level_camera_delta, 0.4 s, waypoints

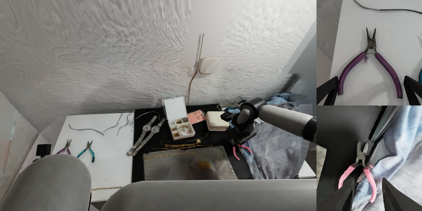R 365 615 379, 23 97 11, 84 -25 47, 36. L -439 667 318, -4 57 82, 100 -1 5, 89. Base. Camera 680, 0 72 70, 100 0 0

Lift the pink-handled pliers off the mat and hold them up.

R492519511501524500493 L498478500500499501501 B500500499
